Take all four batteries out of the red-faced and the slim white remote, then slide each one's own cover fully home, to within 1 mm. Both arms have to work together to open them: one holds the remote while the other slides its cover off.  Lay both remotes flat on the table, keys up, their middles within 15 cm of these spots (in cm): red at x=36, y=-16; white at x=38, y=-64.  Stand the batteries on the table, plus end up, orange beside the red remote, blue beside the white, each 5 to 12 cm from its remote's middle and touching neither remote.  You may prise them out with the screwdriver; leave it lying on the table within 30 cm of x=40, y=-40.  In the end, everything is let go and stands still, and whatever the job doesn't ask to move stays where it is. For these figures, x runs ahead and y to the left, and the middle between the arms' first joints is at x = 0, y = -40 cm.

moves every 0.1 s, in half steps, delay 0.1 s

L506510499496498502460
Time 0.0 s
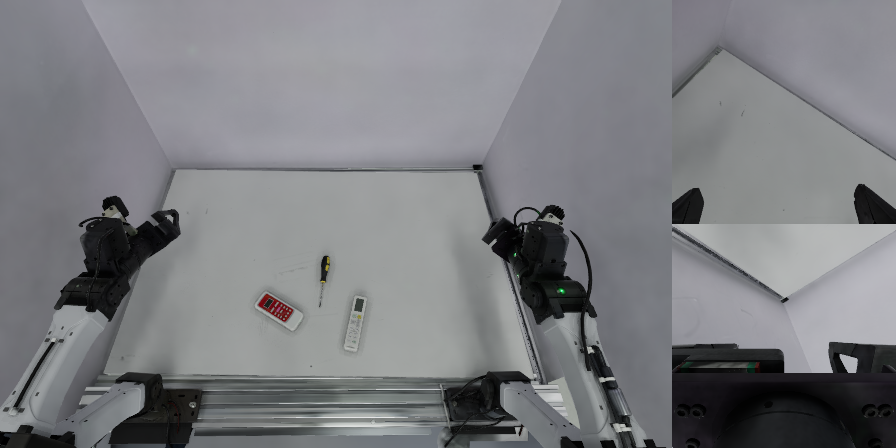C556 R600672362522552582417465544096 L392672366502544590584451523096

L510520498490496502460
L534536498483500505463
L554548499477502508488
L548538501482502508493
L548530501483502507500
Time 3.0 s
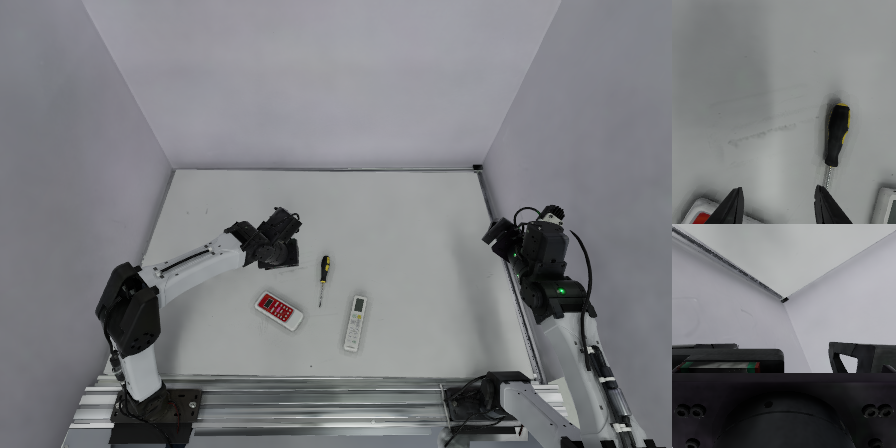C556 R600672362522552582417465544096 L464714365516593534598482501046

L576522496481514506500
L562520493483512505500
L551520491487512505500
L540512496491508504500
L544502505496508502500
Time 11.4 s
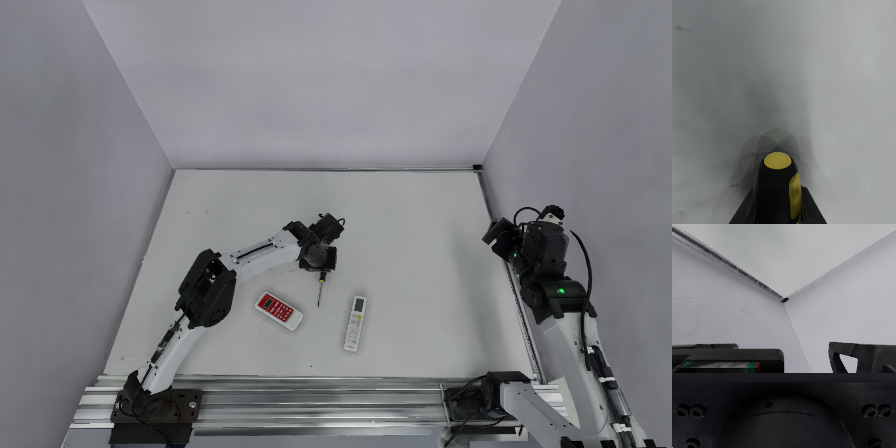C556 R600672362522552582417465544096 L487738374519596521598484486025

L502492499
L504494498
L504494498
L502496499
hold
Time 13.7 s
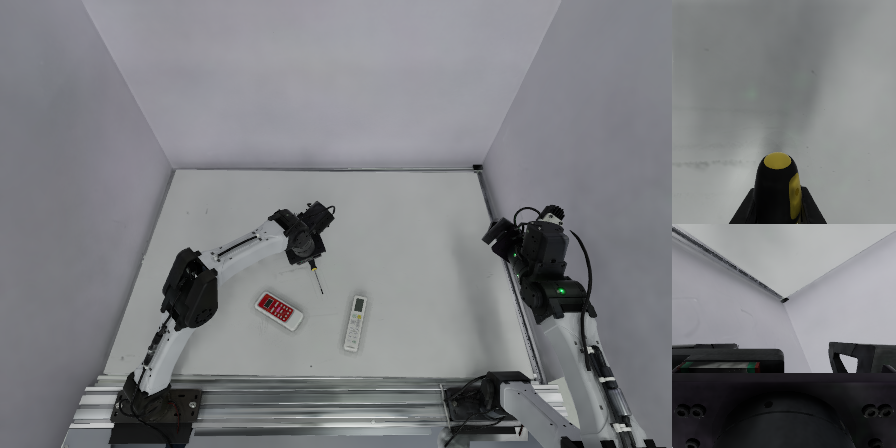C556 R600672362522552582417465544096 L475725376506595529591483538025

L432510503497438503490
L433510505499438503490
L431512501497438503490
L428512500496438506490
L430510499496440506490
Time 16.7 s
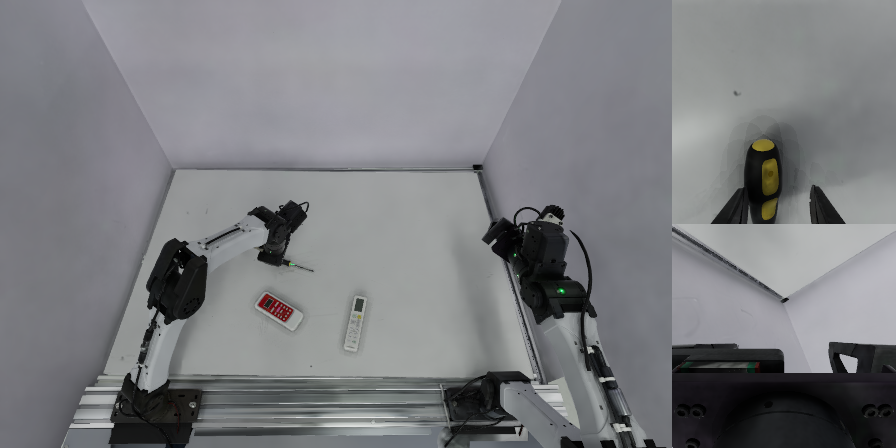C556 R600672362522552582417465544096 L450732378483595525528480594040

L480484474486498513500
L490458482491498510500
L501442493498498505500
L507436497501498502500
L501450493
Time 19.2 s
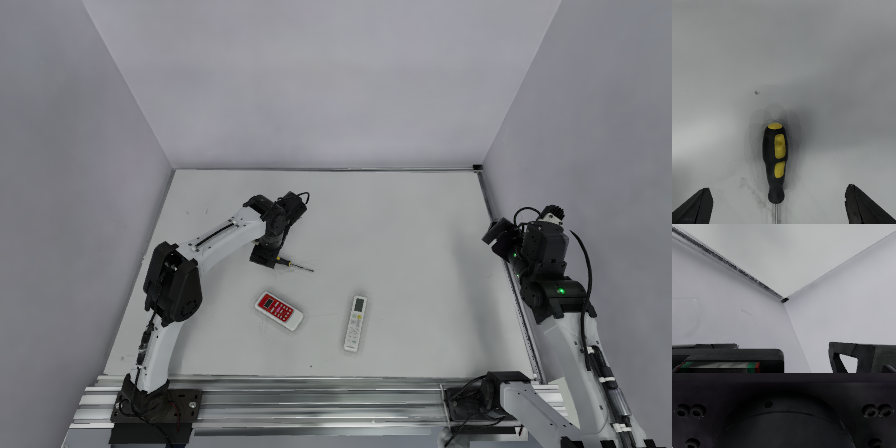C556 R600672362522552582417465544096 L449720375480595523535485592085

L514502492503560501500
L514502492503562501500
L516502491503564501500
L519504490503566501500
L521506487503566501500
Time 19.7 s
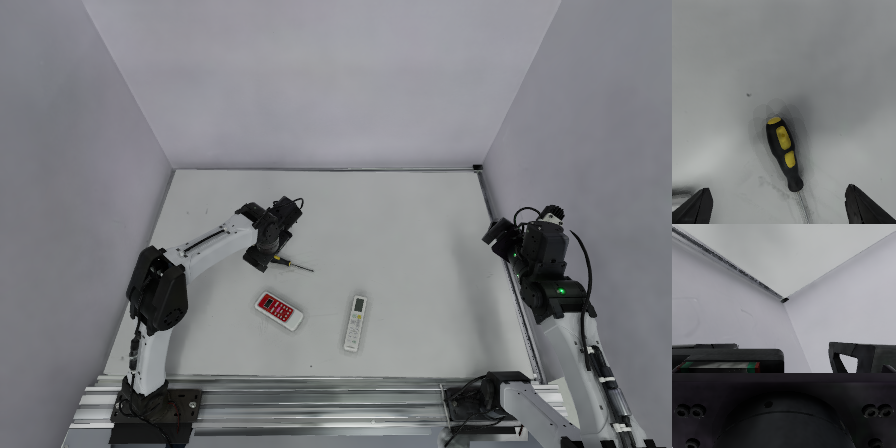C556 R600672362522552582417465544096 L448719373486594530563485577085

L522506486502566499500
L522508484502566499500
L523508483501566497500
L523508483501566497500
L525508483501566497500
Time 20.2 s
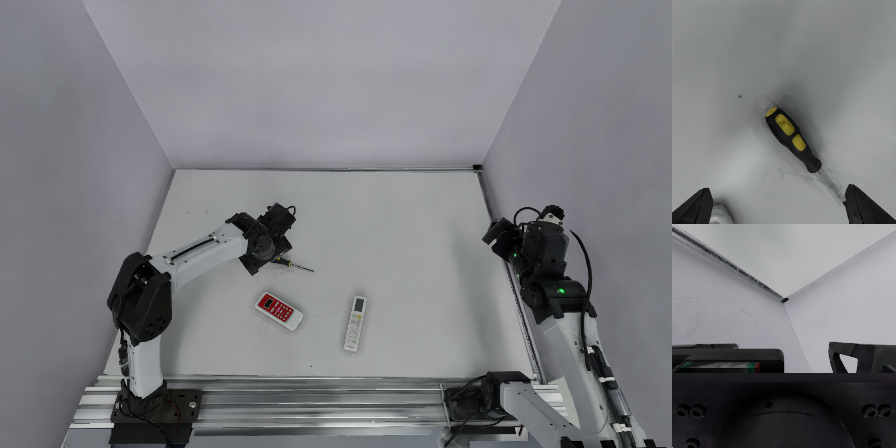C556 R600672362522552582417465544096 L448719370494594534585487551085

L525508483501566497500
L524508481501566497500
L524508481501566497500
L523508482501566497500
L523508483501566497500
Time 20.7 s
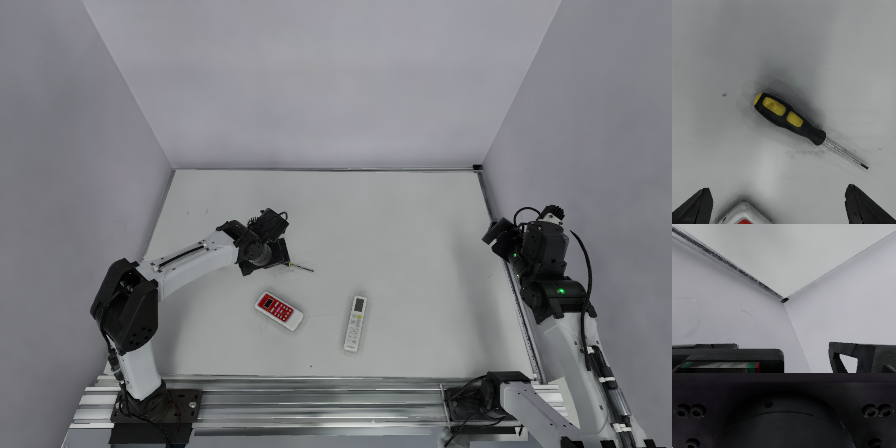C556 R600672362522552582417465544096 L448718367503594534597489521085

L521508482503566497500
L521508482502566495500
L520508481502568495500
L520506485502566495500
L518506486502566495500
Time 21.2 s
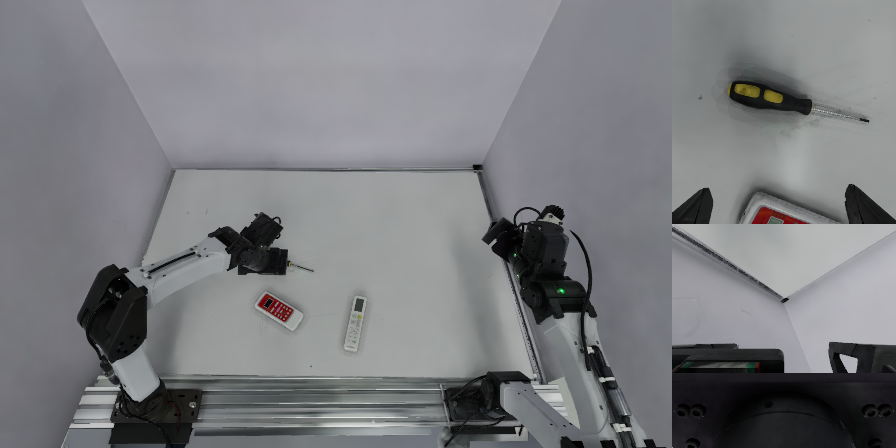C556 R600672362522552582417465544096 L450718363513594531599491486085

L516508482502566495500
L516508480502566495500
L516506480502566495500
L516506480501566493500
L515508478501566493500
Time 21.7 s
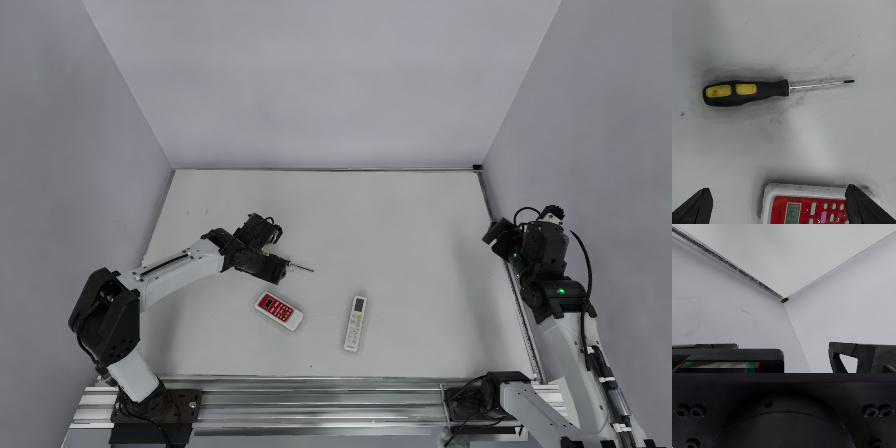C556 R600672362522552582417465544096 L450718361521594526589493454085

L513510475501566493500
L512510473502568495500
L512508473501568493500
L512508471499568494500
L507510466498566494500
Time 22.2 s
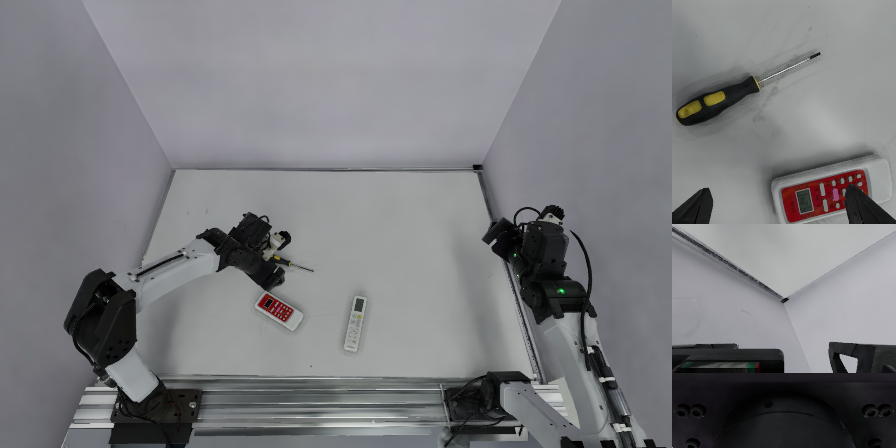C556 R600672362522552582417465544096 L451717359528594520568495427085

L508510464498566496500
L508510464498566494500
L509508466498564494500
L509508466498564494500
L510506467499564494500
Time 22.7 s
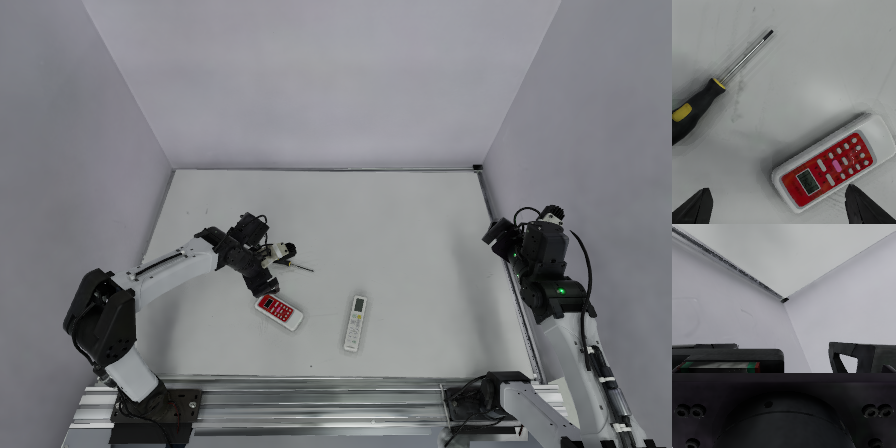C556 R600672362522552582417465544096 L451718355530595510540497408085

L511506469499564492500
L514504472499564492500
L515504474497564493500
L516504476497564493500
L515510474495562493500
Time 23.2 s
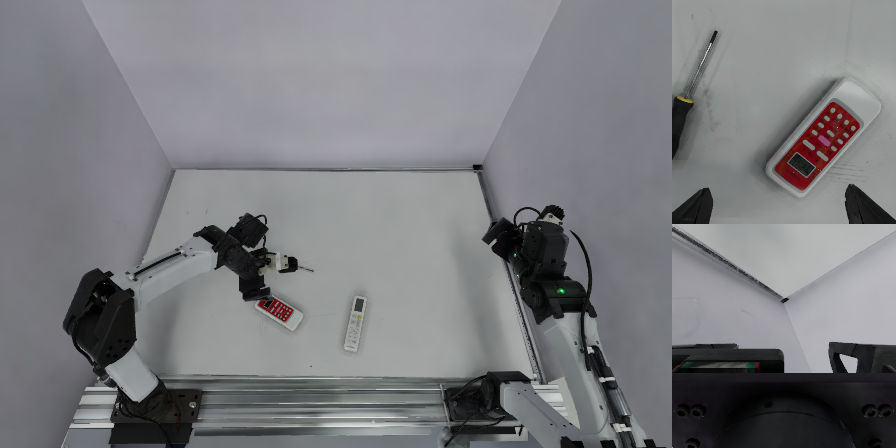C556 R600672362522552582417465544096 L452717352531595503508500400085

L513516469493562494500
L514518466491562495500
L516516465492564492500
L516514467492562492500
L516514467492558491500
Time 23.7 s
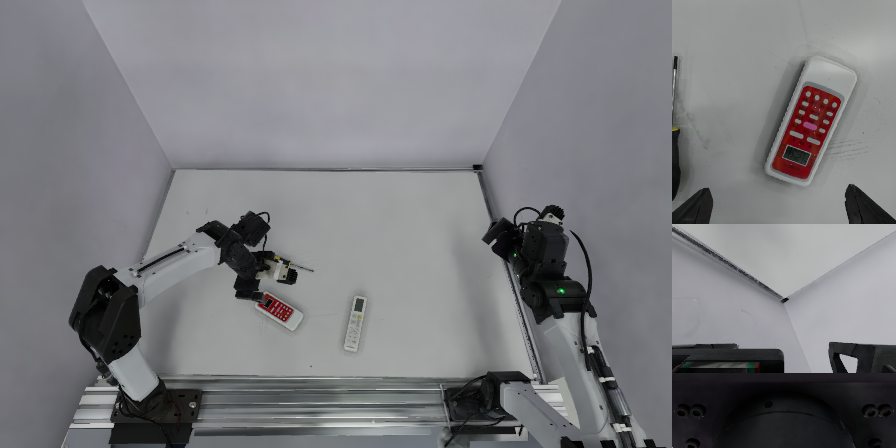C556 R600672362522552582417465544096 L452717349528596495476502403085

L516514467490554491500
L518514471490544491500
L519516472488536492500
L518516477488526492500
L517514480487518490500
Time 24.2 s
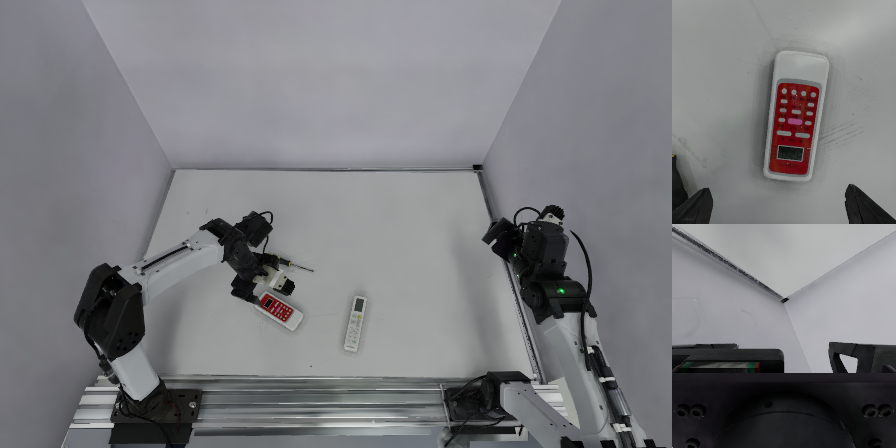C556 R600672362522552582417465544096 L453717347525596490456502410085

L518514481487512490500
L519514483487508490500
L519514483487508490500
L518512486488506492500
L515508489491504493500
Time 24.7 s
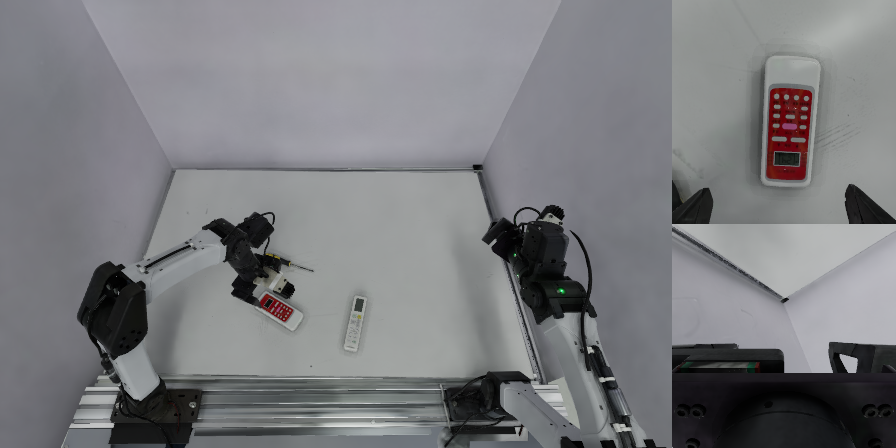C556 R600672362522552582417465544096 L454719346526595486452500412085

L510500493495502493500
L506496498
L502496499
hold
hold
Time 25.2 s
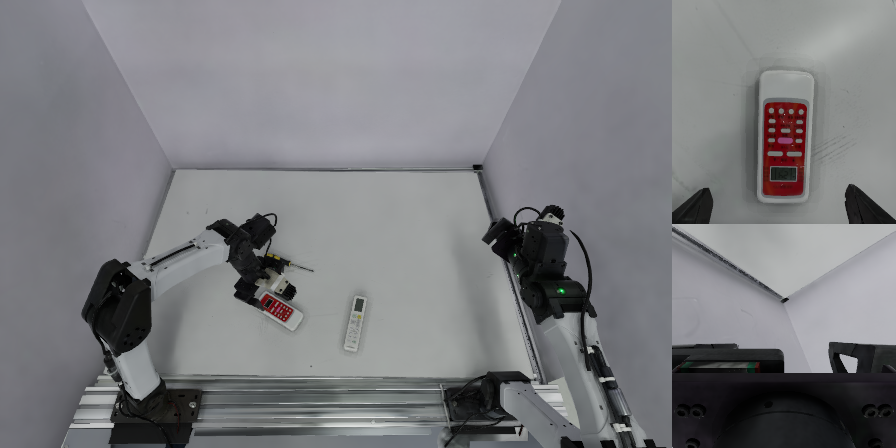C556 R600672362522552582417465544096 L455719345529594482451499413085

L497498503
L497498503
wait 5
L502504504504500500486
L507510506506502498486
L511526506506504498490
L515540504507506497500
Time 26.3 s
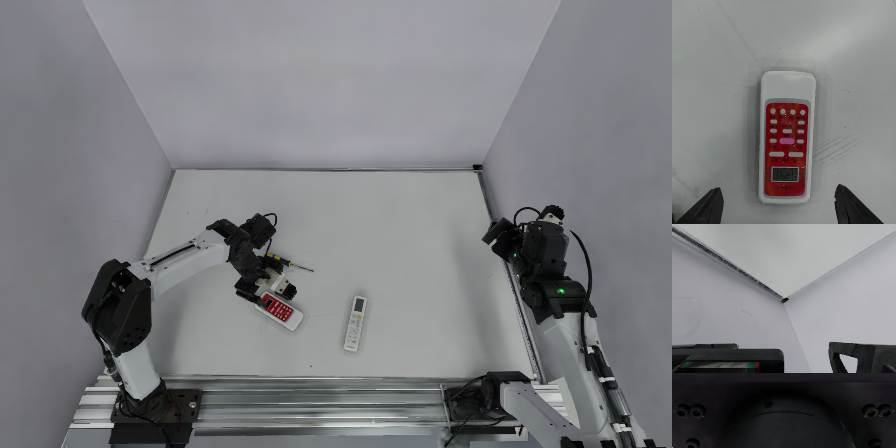C556 R600672362522552582417465544096 L456719346530594484451501413071

L512558493503508501500
L513572484499508503500
L509574481495506504500
L507574482496504506500
L503558486496502506500
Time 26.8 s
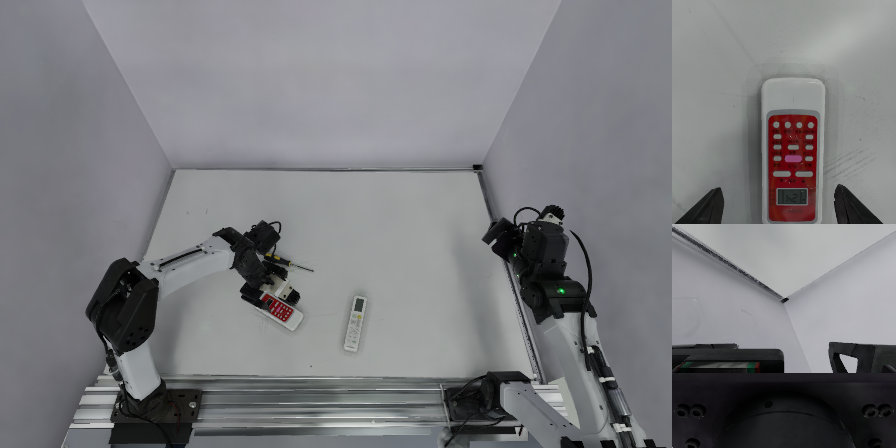C556 R600672362522552582417465544096 L458727344530594484448502415071

L503550488496502506500
L503546488496500506500
L500550485496500506500
L497546484494500507500
L496544484494498507500
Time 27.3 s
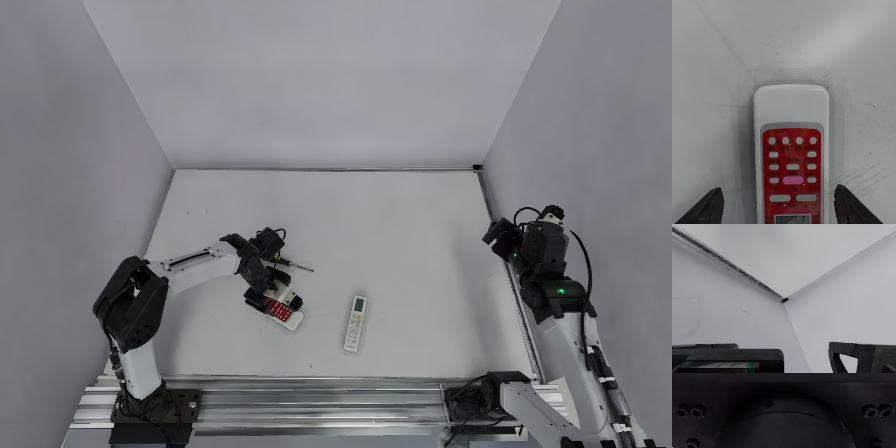C556 R600672362522552582417465544096 L459731343530594483446502416071

L497542488494498507500
L498544486494498507500
L497544484494498507500
L497542484494498507500
L496536486494496507500
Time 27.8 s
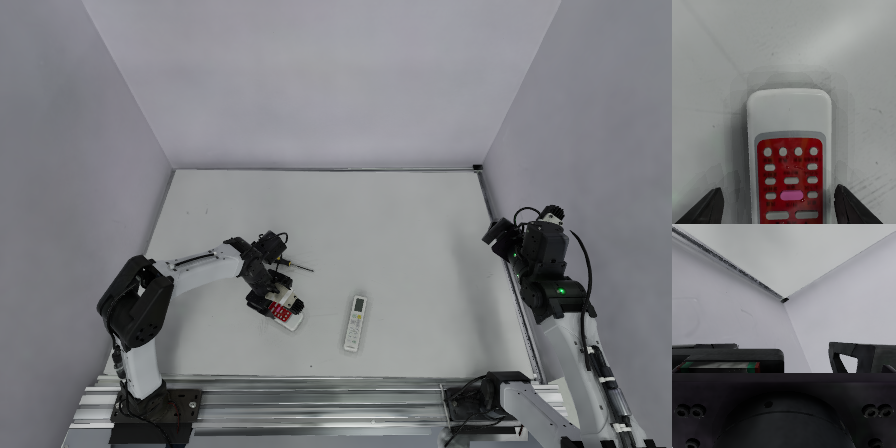C556 R600672362522552582417465544096 L460733342529594483446501416071

L495532489496496506500
L493530490494496507500
L493530488494498507500
L493528488494498507500
L493528488494498507500
